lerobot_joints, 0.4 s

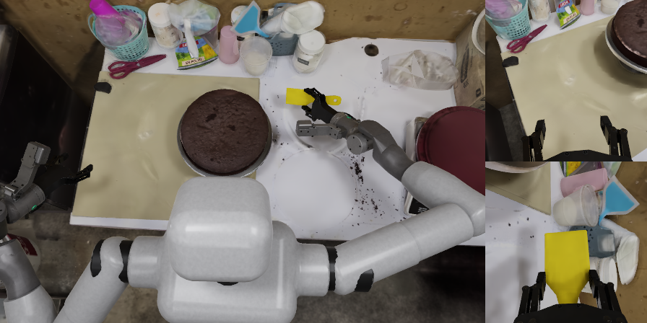R joints 89 67 -124 -97 10 -5 -7, 534 -218 142, 72 53 -44, 52 2 86, 56. L joints 55 32 -79 -127 -34 47 -68, 258 427 253, 73 -34 -59, -39 -92 3, 72. Camera -30 -17 1190, 31 0 -95, 4 -100 1
{"right_j1.pos": 89.3, "right_j2.pos": 66.6, "right_j3.pos": -123.8, "right_j4.pos": -96.9, "right_j5.pos": 9.8, "right_j6.pos": -5.2, "right_j7.pos": -7.1, "right_grip.pos": 78, "left_j1.pos": 54.8, "left_j2.pos": 31.6, "left_j3.pos": -78.7, "left_j4.pos": -126.7, "left_j5.pos": -34.4, "left_j6.pos": 46.5, "left_j7.pos": -67.9, "left_grip.pos": 100}

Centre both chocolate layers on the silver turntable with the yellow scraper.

{"right_j1.pos": 88.2, "right_j2.pos": 73.3, "right_j3.pos": -128.2, "right_j4.pos": -101.7, "right_j5.pos": 30.4, "right_j6.pos": -2.8, "right_j7.pos": -1.5, "right_grip.pos": 22, "left_j1.pos": 54.8, "left_j2.pos": 31.6, "left_j3.pos": -78.7, "left_j4.pos": -126.7, "left_j5.pos": -34.4, "left_j6.pos": 46.5, "left_j7.pos": -67.9, "left_grip.pos": 100}
